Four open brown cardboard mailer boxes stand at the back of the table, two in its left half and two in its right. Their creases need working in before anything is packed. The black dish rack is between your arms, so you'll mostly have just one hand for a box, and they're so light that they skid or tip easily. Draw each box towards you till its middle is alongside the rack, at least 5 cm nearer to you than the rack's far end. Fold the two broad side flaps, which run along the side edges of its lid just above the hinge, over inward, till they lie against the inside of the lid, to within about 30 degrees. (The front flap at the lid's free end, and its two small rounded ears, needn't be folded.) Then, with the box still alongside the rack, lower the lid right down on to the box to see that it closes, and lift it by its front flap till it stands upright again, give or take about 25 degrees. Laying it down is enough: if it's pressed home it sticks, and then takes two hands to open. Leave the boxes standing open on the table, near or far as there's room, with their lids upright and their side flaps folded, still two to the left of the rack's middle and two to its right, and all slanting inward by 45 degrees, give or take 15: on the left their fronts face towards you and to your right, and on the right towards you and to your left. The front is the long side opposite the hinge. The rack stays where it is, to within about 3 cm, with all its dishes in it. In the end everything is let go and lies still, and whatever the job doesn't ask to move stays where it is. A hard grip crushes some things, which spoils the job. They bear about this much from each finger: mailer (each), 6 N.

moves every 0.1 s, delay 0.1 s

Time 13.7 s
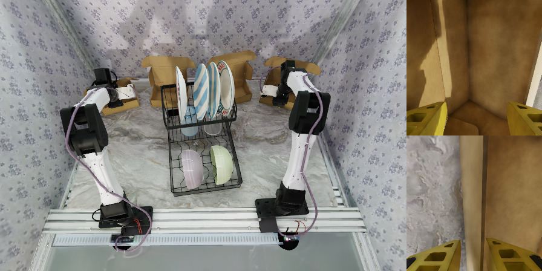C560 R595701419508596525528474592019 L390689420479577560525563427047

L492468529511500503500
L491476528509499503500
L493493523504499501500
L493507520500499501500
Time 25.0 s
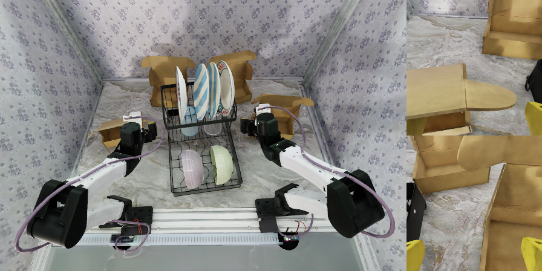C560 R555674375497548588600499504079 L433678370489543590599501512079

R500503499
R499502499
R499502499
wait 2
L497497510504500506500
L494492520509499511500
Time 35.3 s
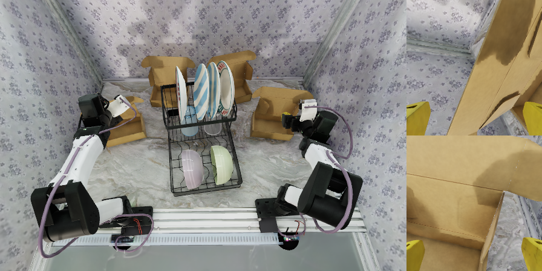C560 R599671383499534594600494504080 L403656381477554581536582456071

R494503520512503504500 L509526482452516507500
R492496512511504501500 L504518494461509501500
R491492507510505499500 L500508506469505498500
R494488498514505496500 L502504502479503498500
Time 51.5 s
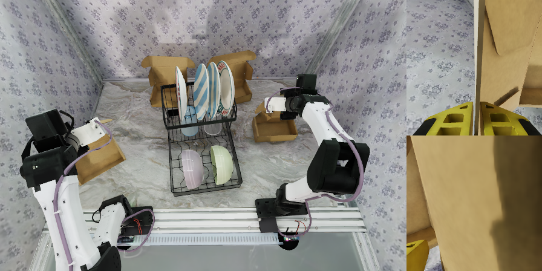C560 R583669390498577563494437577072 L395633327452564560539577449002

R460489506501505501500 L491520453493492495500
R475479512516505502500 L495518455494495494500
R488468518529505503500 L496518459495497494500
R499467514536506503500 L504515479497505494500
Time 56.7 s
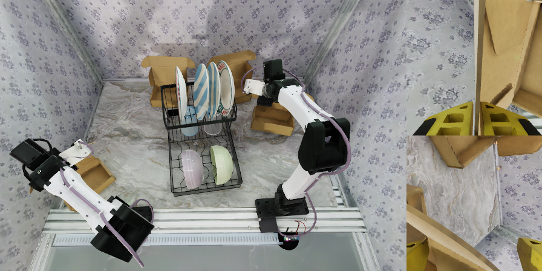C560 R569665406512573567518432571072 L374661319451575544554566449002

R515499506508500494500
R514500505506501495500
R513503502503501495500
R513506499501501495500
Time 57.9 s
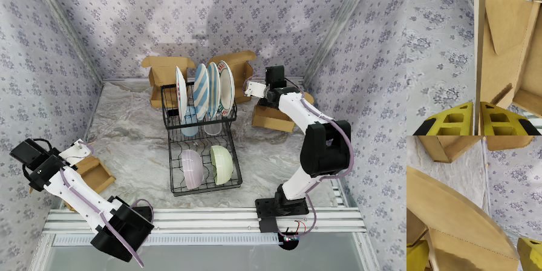C560 R572667408515566574514425564072 L374661319451575544554566449002

R502500499
hold
hold
hold
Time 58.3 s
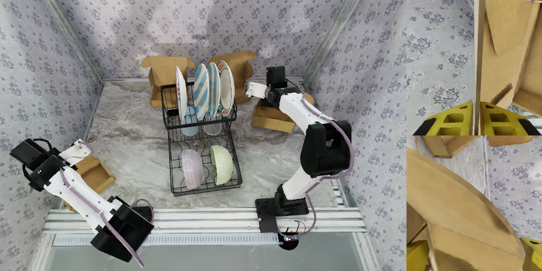C560 R573667407516566573513425565072 L374661320451575544554566449002

hold
R500499498 L499500501
R499498495 L498500503
R498497492 L497500504
R497497490 L495500505
R496498490 L494500504
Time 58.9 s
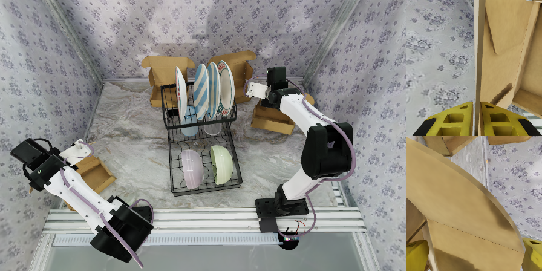C560 R573666406516565574513424564072 L374661320451575545554566448002

R495499490 L494498503
R495501489 L495497503501499501540
R495502488 L495497503501499501540
R500501488 L499491499501499501525
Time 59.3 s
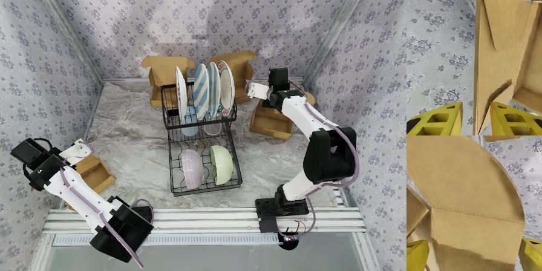C560 R574664404517564575513423562072 L374661320451575545554567448030

R506499488 L503485495
R511499488497499501500 L507479491
R514501486496499501500 L511476487
R509503483495498501500 L515476485
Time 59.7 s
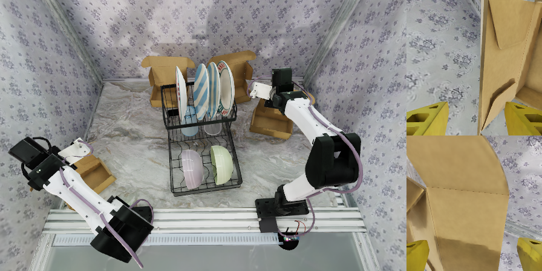C560 R577660402519562576514421560072 L374658320450574546553568449044

R501505481494496502500 L517478482
R493507485494495502500 L515487486498500496500
R492509489494495503500 L512494490498501496500
R492512493494496503500 L510499493498501496500
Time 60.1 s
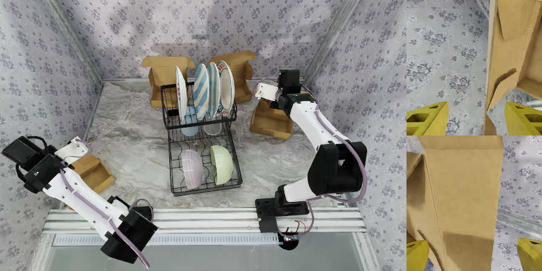C560 R580658398520561577513421559072 L377652317448573545552569450044

R492513494494496503500 L507500495499501496500
R493512495494497502500 L506498496500500497500
R493511495495497502500 L505497496
R494510496495497502500 L505497497
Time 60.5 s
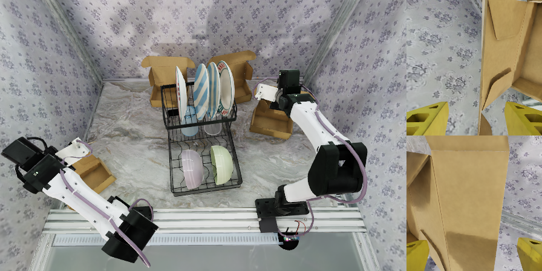C560 R580659397519563575513422561072 L378652316450574545554567449044

R495507498497498502500 L503498498
R496505499 L502499499
R498503500
R499502501
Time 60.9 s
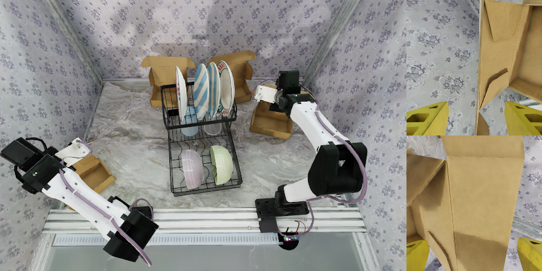C560 R579660396517565574513424564072 L379652315452575545555566449044

R499502501
R500502501
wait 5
R499496491498501499500 L509491491499495493500
R498490480497501499500 L519483482499490485500
R497480480502503498460 L519477493502482482500
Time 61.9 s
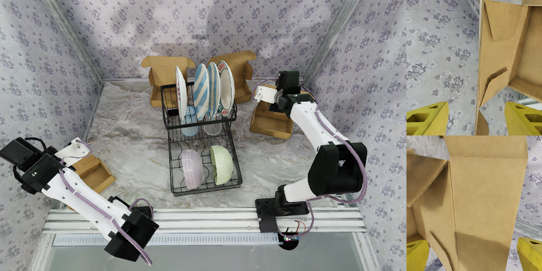C560 R579661396517566573513425565072 L380649314451575545556566450044

R495468483510503498460 L517482507505477479500
R491476491518505497460 L520500536509473471500
R489490497522508497467 L521507554513467466500
R487506502523508498477 L525510566515462462500
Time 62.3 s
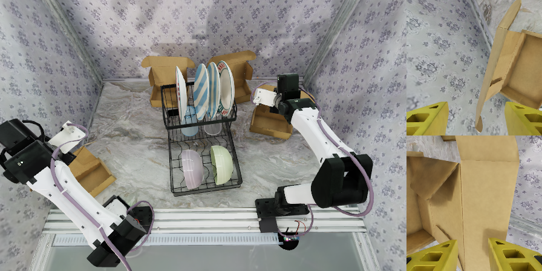C560 R575660389518561577512421560003 L388640324462579547575556466044

R486509505523507499500 L525508569516458460500
R490506509524506500500 L524507568516456460500
R492502514524505501500 L524508568515456461500
R494507516521505501500 L526509566512456465500
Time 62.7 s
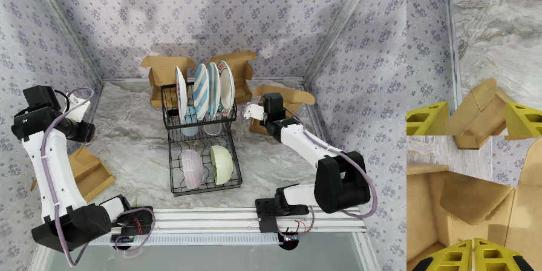C560 R570672387520555581511416554000 L396644343479586546596527495044

R494516516517504501500 L529512567508459467500
R496517513513503500500 L533520565502462468500
R498513513510503500500 L535525562498464469500
R501501515510503500500 L537529561495465470500
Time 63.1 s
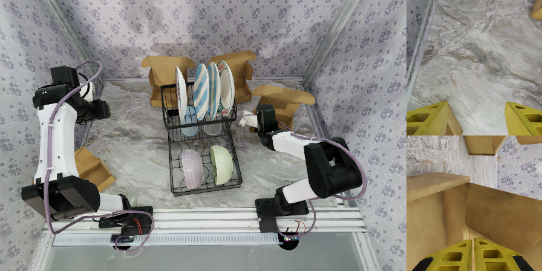C560 R568685388520550584510414549000 L405648361490590543595496530044

R502496517509502500500 L539530560494467470500
R503496516508502499500 L541531559493468471500
R505499515506502499500 L542532557492468471500
R506497515505501499500 L542533557492469471500
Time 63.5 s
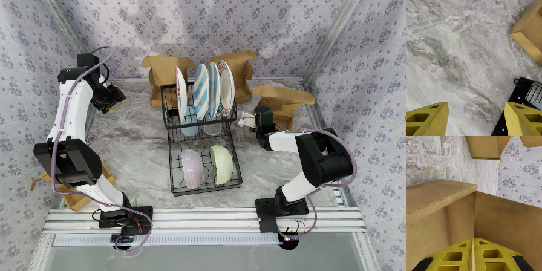C560 R567689391520548585511413547000 L417657382506593536575472560044

R509494516504501499500 L542534557492469471500
R511488518505501499500 L540535553492471473500
R510485521506501498500 L540534551493473475500
R505482520506500499500 L538533542494477479500
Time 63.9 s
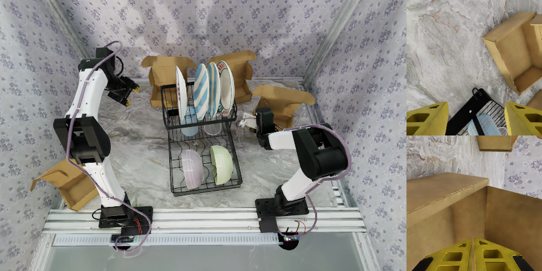C560 R571692392523550584510413549000 L426665397519592534549461578044

R502481519507500499500 L536533536495480481500
R500481516507500500500 L535533530495482483500
R500483514506500500500 L535534528496484484500
R500483514506500500500 L534538523494484485500
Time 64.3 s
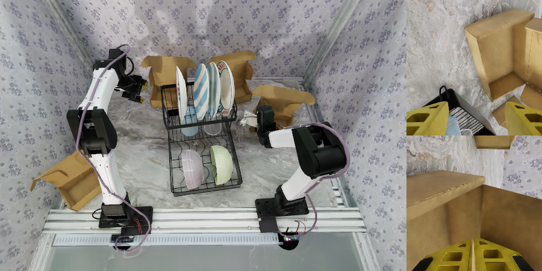C560 R572692393523549584510413549000 L435672407529589535526458587044

R500483514506500500500 L533542518491484486500
R500486512506500500500 L525538511491488490500
R500491507504500500500 L516534505492492494500
R500495503 L510526502494496497500
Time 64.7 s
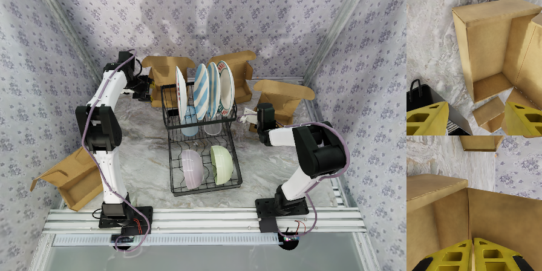C560 R571688397523545586510411544000 L443677412535587536508459591044

R500498501 L508523500495498499500
L507523499495499499500
L507523499496500500500
L507522499496500500500
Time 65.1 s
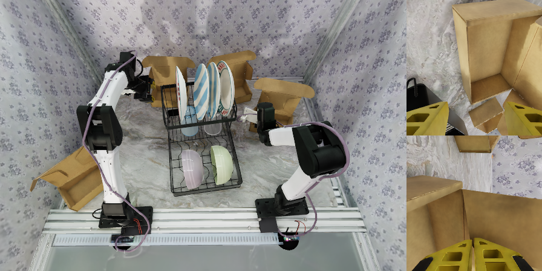C560 R571688397523545586510411544000 L443679413535586536506460591044

L505518498496500500500
L503510498
L500503499
hold
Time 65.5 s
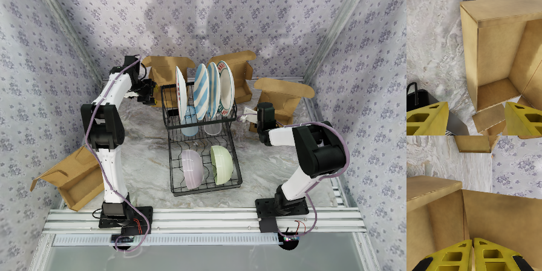C560 R571688397523545586510411544000 L445683412536587533506463593044

L498498500
L499499499
L498499500
L499498500
L499498500
L499498500
L499498500
L499498500
L499498500
R499503485494500499500 L499504497496500501500
R498505471489500497500 L500511495491500501500
R500499459481499499500 L500515496489500501500
R502493452476499501500 L501519497488500501500
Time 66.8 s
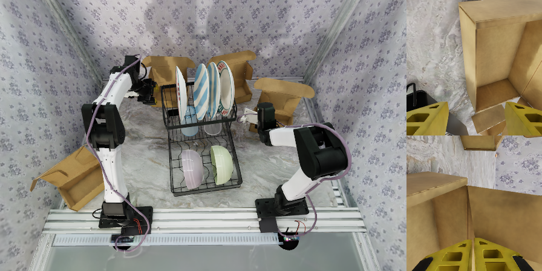C560 R572687395523548585509412547000 L445684414536588532506464593044

R507481458473499504540 L501519498489500501500
R509470467472500507540 L502517501491500501500
R514466485476501508540 L502516504495500501500
R518470495479501508540 L502517505497500501500
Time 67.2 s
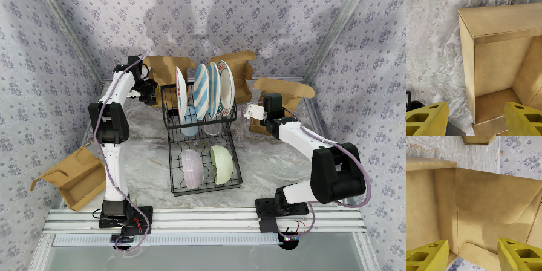C560 R574670391521561576512421560047 L445689417536590527506469595044

R518482505479500507538 L502519502
R517494513478499506519 L503520504
R516501519479498504500 L503520504
R515500521481498504500 L503522506
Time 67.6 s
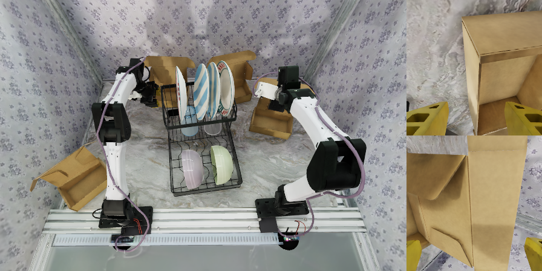C560 R581658401519569570519428566085 L445694417535590524506472596044

R510507515486498503500 L502524506
R506516509489498502500 L502526504499500501500
R501531497487498502500 L502523501
R500537495485498502500 L502519498497500501500
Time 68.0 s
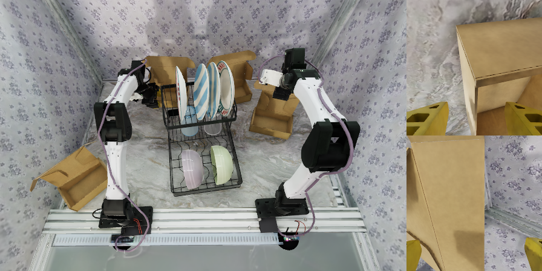C560 R585657409518574565521432571085 L445698418535590525505472596044

R499532486484498503500 L502514498497500501474
R497525477482498503500 L502511498498501501474
R494517470482499504500 L502510498498501501486
R492513467481499504500 L502509499
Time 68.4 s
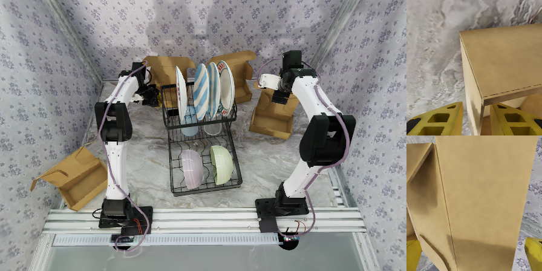C560 R584663407516580557521440577085 L445700418535590524505473596019

R491514465481499504500 L502508499
R490514463480499505500 L501505499
R489513464480500505500
R489511465481500506500 L499497501
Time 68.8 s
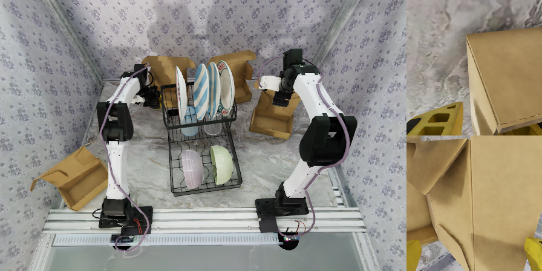C560 R584663402515586550522448583085 L446703418536591522506475597019

R488511466481500506500 L499497501
R488512466480500506500 L499497501
R488512466480501505500 L499497501
R488511466480501505500 L499497501
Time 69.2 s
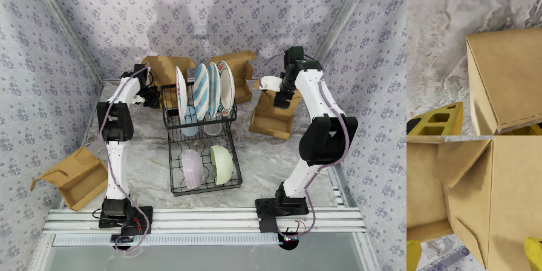C560 R583661397512590541524457587085 L446703418535591522506475597019

R482510475481500504500 L499497501
R475509485483500504500 L499497501
R470509492483500504500 L499497501
R469511491483500504500 L499497501
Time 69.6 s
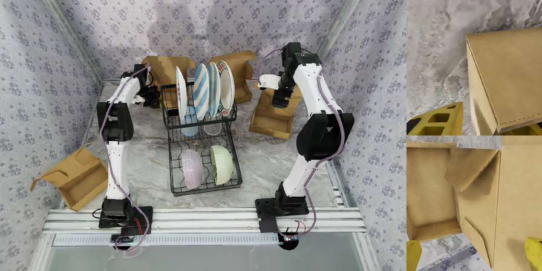C560 R578660398510594534524465590085 L446703418535591522506474596019

R470509496485501503500 L499497501
R471507501488501503500 L499498500
R478507496489501502500
R487510487489501502500
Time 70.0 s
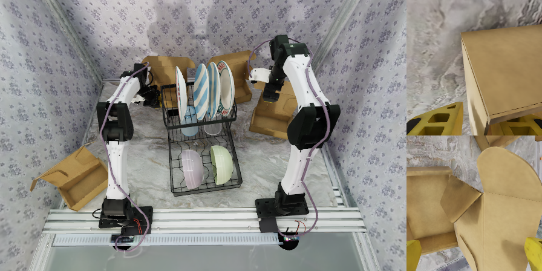C560 R571659404508594532525467591085 L446702418535591523506474596019

R494512479488501501500
R496512479489501501500
R496511481490500501500
R496511482490500501500
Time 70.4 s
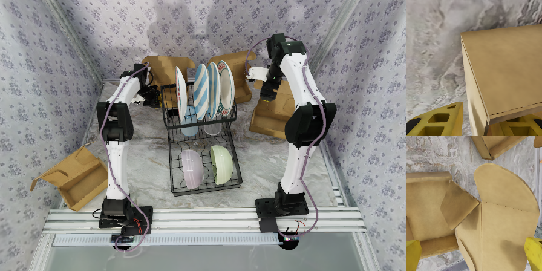C560 R569659404507595531526469591085 L446702418535591523506473596019

R496510483491500501500
R496509486492500500500
R497508490494499500500
R498506494496499500500
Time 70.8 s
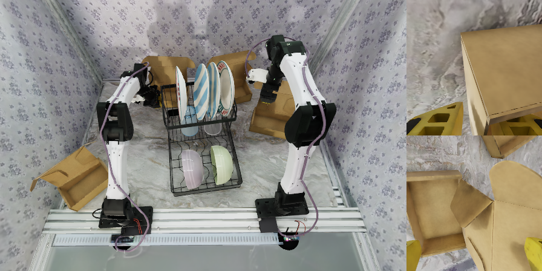C560 R569660401507596525526474593085 L446702418535591523506473596019

R500504498
R501502499
hold
hold
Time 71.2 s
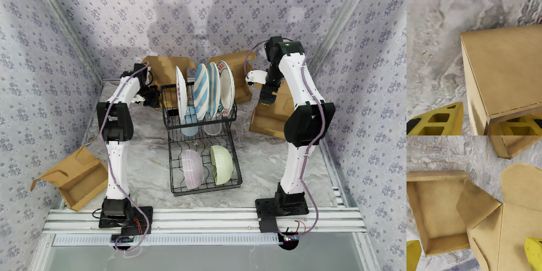C560 R568661400507597523526476594085 L446702418535591523506473596019

hold
L500500499499500500495
L500500499499500500495
L500500500500500500495
L500500500500500500495
L500500500500500500495
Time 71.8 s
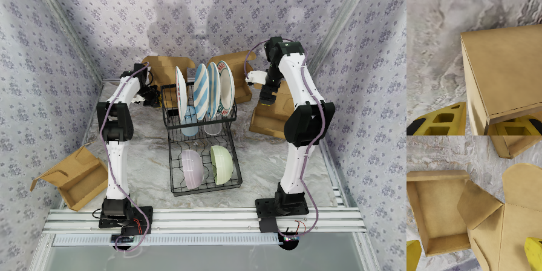C560 R568661400507597523526476594085 L446702418535591523506473596011

L500500500500500500495
L500500500500500500495
L500500501500500500495
L500500503
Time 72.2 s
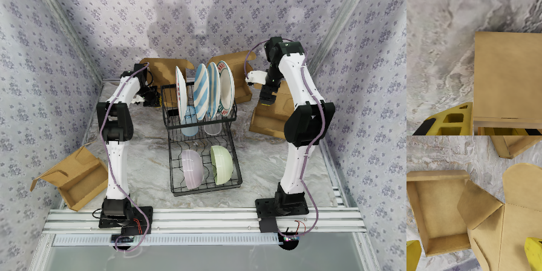C560 R568661400507597523526476594085 L446702417535591521506475597002

L500500503
L501500502
R509492512512501497500 L498495500500499500509
R518484523524501495500 L496490497499499500500
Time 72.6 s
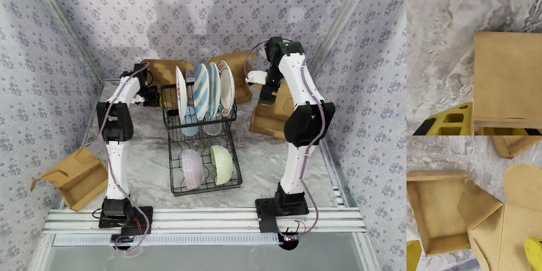C560 R568662399507597522526477594085 L446702417535591521506475597002

R525476520530501493500 L494484497
R531457519536501492500 L493479498500498500500
R533449516534502492500 L478479494498497500500
R532454514530502492500 L463482488496495499500
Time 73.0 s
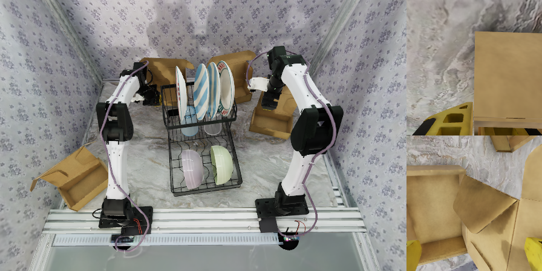C560 R573666399509594534524465591085 L445700418535591522506475597002

R526465516522501493500 L448481483495494499500
R523474517516501494500 L442480480496494499500
R521474522514501495500 L445477476496495499500
R521473524514502495500 L451475474497496499500
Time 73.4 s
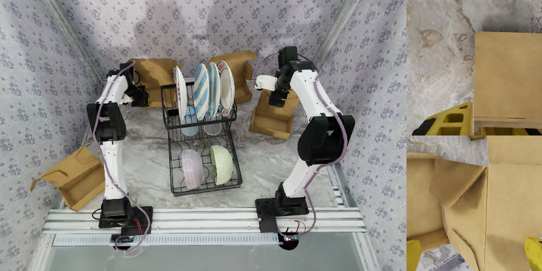C560 R579661401511588546522452585085 L429700415532593520499479598002

R518479523512502496500 L457475471497497499500
R516483524511502497500 L461477467497497499500
R513490524509502497500 L465480459496496498500
R511494523508502498500 L469481454496496498500
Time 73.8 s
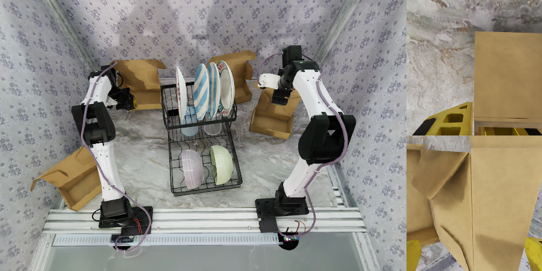C560 R582662404513586549521450584085 L412697406531593518493483598002

R509496521507502498500 L474482449496495498500
R509498518506502498500 L477482449497495499500
R509494516507502498500 L481484451498495499500
R509490514507502498500 L482486455499495500500
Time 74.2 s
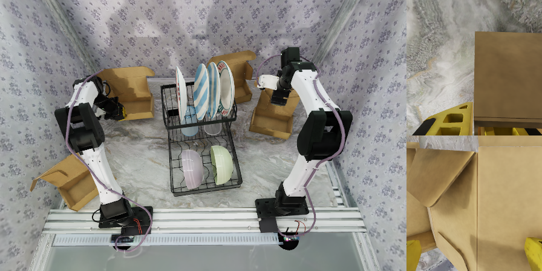C560 R583665406513587548521451584085 L406696391532594512487492599002

R509488512507502498500 L486490458500496500500
R508488511507502498500 L490493459501497501500
R508488511507502498500 L495494459501497501500
R507488511507502498500 L498495460501497501500
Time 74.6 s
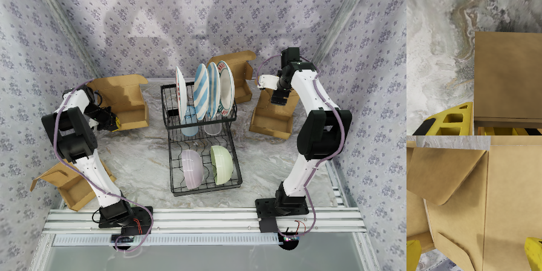C560 R583666407513586549521450584085 L402696376532594509483496598002

R506489509506502499500 L499495463501497500500
R504491506504501499500 L499497465501497500500
R503493504503501499500 L499501476500498500500
R502494502 L499504484
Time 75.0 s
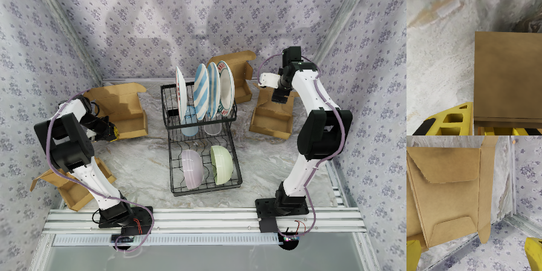C560 R584664409514585552521447582085 L403697364533594508480499598002

R502494502 L499506493500499500500
R501495501 L500509494499499500500
R501495500 L500507495
R501496500 L501507494
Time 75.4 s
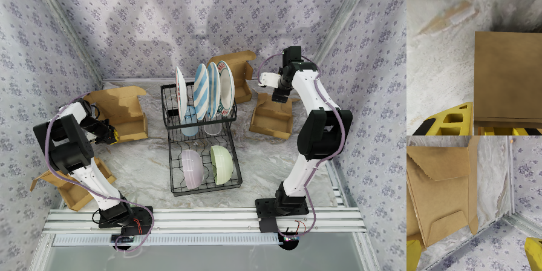C560 R585664409514584552521446581085 L402699363532594508480498598002

R500496500 L502507493
R500497500 L502507492497499498500
R500498500 L502506492497499498533
L502506492497499498533
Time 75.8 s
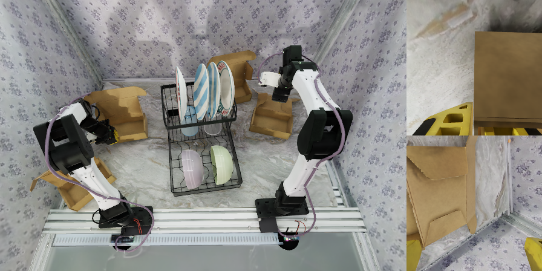C560 R585663409515584553521445581085 L402699363531595508480498598017

L502506492497499498518
L502506492497499498500
L502505493497499498500
L501504495
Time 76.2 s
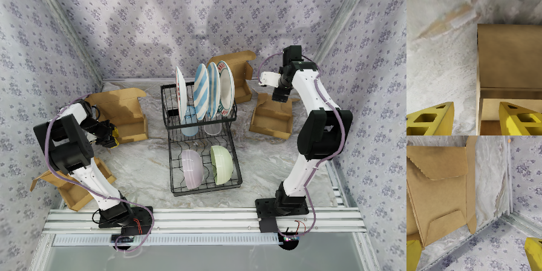C560 R585663409515584553521445581085 L403700362532594508480499598034

L506498496496499507500
L511493495493500516500
L517482497493500521500
L522469500495500522500
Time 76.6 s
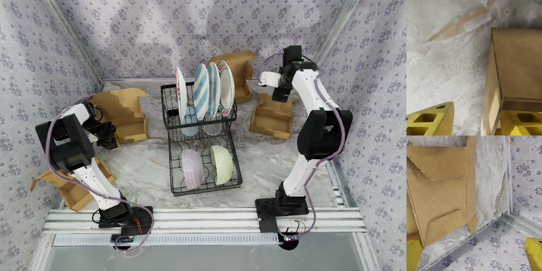C560 R585663409515584553521445581085 L405702361527596502480504598034

L518455500498497520500
L513447497499495519500
L513441505503495517500
L517439511507495514500
